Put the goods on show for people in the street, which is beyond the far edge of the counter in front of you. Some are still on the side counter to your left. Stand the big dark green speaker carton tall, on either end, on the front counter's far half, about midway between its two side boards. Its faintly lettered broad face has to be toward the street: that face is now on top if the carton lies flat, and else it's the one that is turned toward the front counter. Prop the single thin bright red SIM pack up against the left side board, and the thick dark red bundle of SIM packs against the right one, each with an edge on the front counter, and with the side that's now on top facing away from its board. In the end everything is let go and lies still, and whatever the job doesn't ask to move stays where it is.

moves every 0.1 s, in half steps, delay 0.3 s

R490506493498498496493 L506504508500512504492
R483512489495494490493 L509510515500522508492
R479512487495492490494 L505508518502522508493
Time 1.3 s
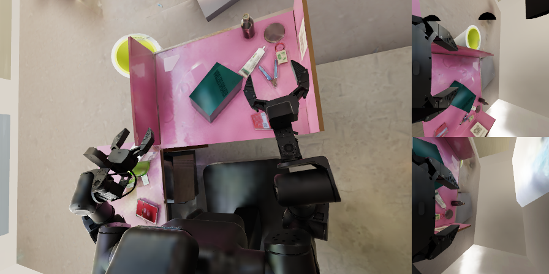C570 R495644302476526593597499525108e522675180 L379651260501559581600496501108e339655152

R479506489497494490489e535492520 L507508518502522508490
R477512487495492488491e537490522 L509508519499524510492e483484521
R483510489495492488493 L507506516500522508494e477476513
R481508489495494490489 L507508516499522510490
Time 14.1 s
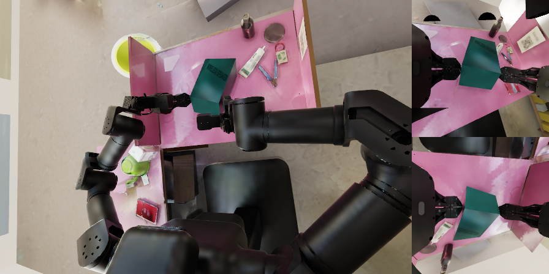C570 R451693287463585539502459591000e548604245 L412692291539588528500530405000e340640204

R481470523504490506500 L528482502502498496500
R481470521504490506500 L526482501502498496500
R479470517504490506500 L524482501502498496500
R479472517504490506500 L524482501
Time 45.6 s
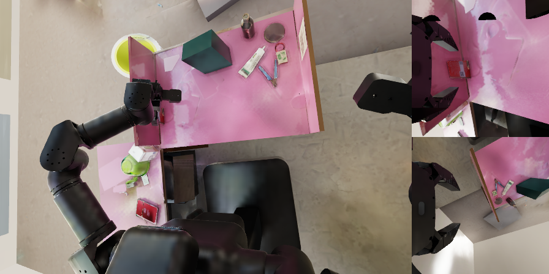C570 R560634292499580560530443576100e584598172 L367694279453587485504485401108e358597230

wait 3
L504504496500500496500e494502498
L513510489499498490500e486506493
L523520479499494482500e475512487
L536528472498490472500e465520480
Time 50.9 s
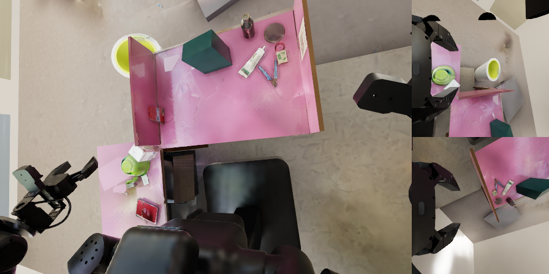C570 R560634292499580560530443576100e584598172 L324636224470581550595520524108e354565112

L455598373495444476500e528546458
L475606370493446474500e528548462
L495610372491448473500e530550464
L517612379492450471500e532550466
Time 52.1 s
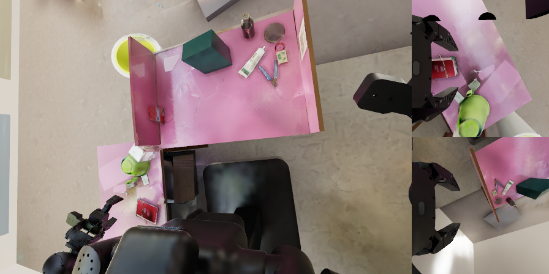C570 R560634292499580560530443576100e584598172 L320692158488599504532500595108e371591093

L529524488498494492500e508514496
L512510495e502506498
hold
hold
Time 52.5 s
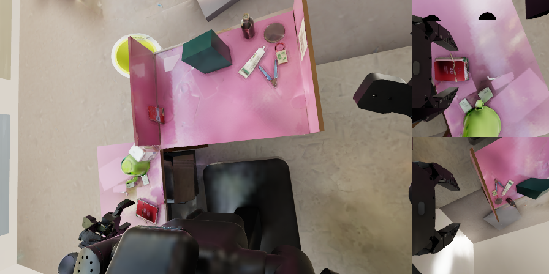C570 R560634292499580560530443576100e584598172 L331702151499600500522500598108e375595091

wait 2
L500512500
L500524500
L502528502500502498500
L502526502e482498505
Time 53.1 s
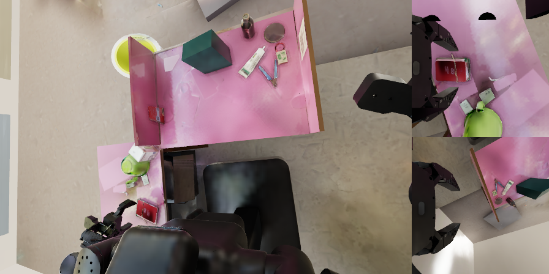C570 R560634292499580560530443576100e584598172 L332703150500600500522501598108e375596091

L500522502e482492505
L502520496
L502518498
L502516500
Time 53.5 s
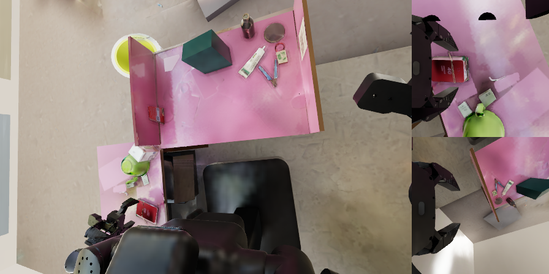C570 R560634292499580560530443576100e584598172 L332708151500600500523500597108e372598092

L500510502e488488505
L500510502e484486507
L502512496500502500500
L502512498
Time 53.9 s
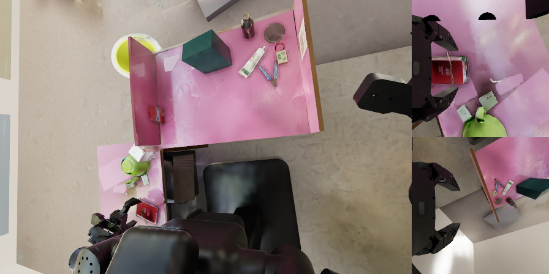C570 R560634292499580560530443576100e584598172 L332711150500600500522500597108e371598092

L500510500
L500510502
L500510502e486492505
L500508502e484490507
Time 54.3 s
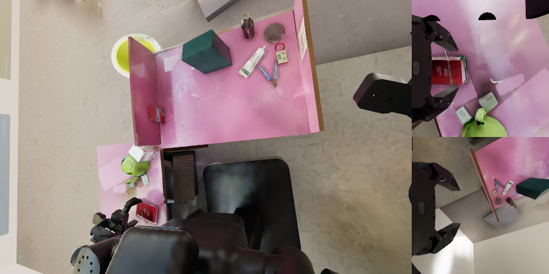C570 R560634292499580560530443576100e584598172 L332713150500600500523500597108e369597093

L502508498
L502508500
L500508500
L498508502
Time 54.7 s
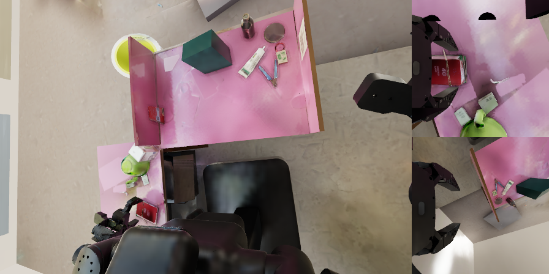C570 R560634292499580560530443576100e584598172 L332715150500600500523500597108e368597093

L500508502
L500508502e488496505
L500508500e488494505
L500508498
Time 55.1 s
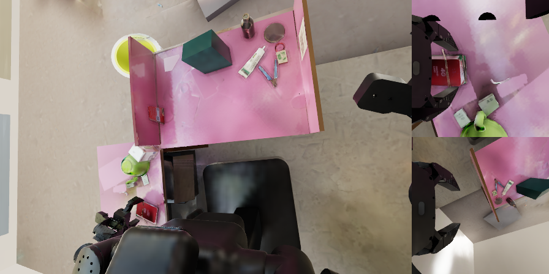C570 R560634292499580560530443576100e584598172 L332716150500600500523500597108e367597093

L500508498
L500504500
hold
hold
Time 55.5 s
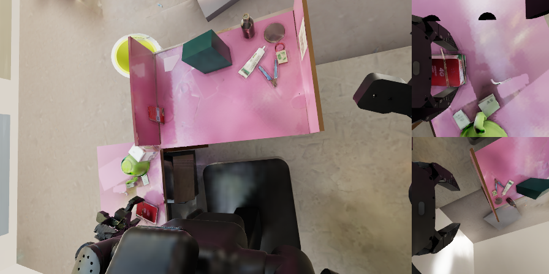C570 R560634292499580560530443576100e584598172 L332717150500600500523500597108e366597094

hold
L500500502500502500470
L500500502500502500470
L500500502500500500474
L500498502500500500486
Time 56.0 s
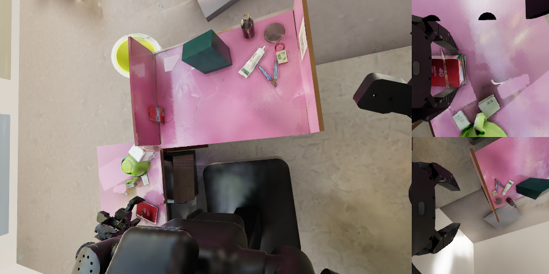C570 R560634292499580560530443576100e584598172 L332718150500600500523500597104e366597094

L500498502502500498486
L500498502502500498486
hold
hold
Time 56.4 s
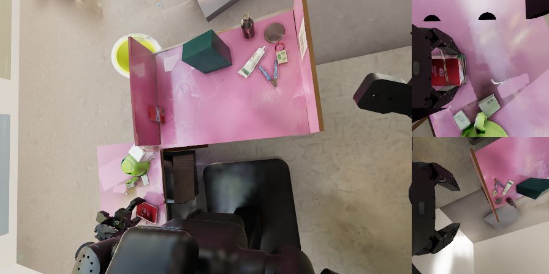C570 R560634292499580560530443576100e584598172 L332717150500600500524500597092e366597094

L500492498
L500484498
L500476500
L500470500
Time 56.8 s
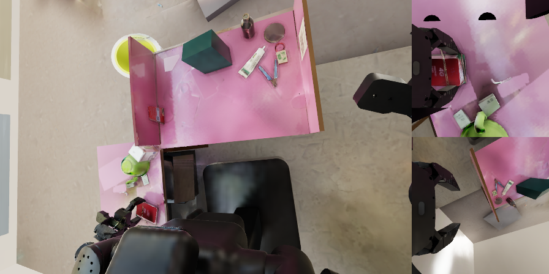C570 R560634292499580560530443576100e584598172 L332717150501600500524500597092e366596094

L500468500
L500470498
L498470498e502464506
L498470500e500462508
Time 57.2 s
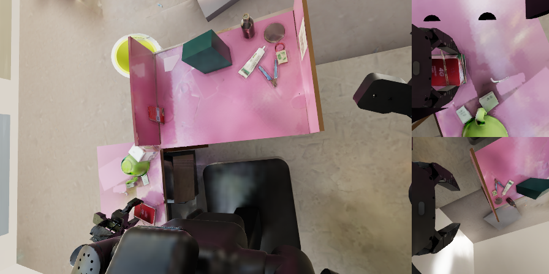C570 R560634292499580560530443576100e584598172 L332712150501600500524499597092e367593094

L500478500
L500478500
L500472500
L500468500
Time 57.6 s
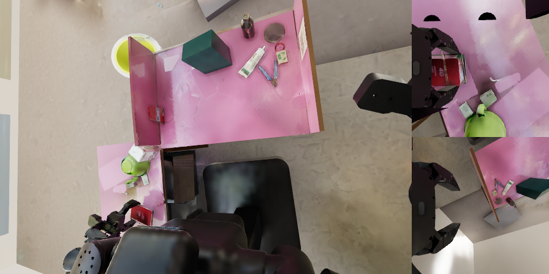C570 R560634292499580560530443576100e584598172 L332706150501600500524500597092e368587095

L500470502e505462510
L500470502e503460512
L500470498
L500476498
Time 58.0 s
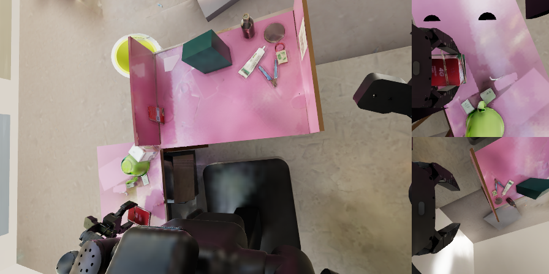C570 R560634292499580560530443576100e584598172 L332700150501600501523499597092e370582096

L500488500
L500496502
hold
hold
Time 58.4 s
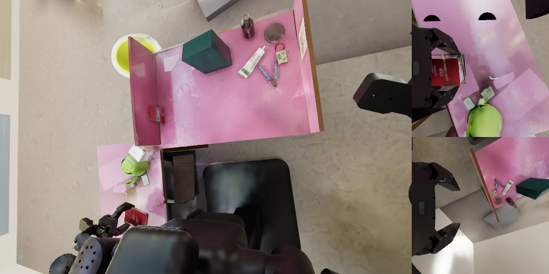C570 R560634292499580560530443576100e584598172 L332696150501600500524500597092e370577097

hold
L498496504e500496502
L487486509500504504490e498490506
L471474518501508510490e493480512
L458462534503512512490e489468519
L450450543503518514490e482460527
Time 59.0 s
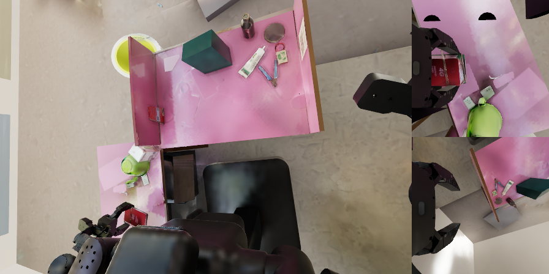C570 R560634292499580560530443576100e584598172 L331695151500600500525500597092e370575098

L447440559505524518490e480454533
L448432573505528518490e480448539
L457428590505532518490e475444549
L468428604507538516490e475442557
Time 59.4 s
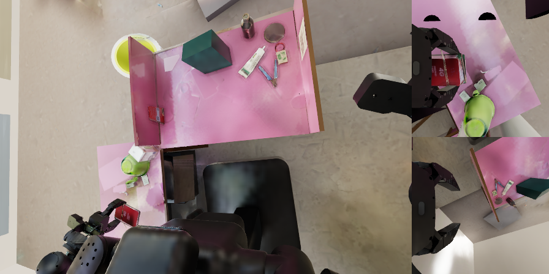C570 R560634292499580560530443576100e584598172 L323687158492600503534500594092e368570102

L487430619507544514490e474442563
L507434629505546512490e474444569
L534442636506550508490e474448575
L560454638506554504490e476452579
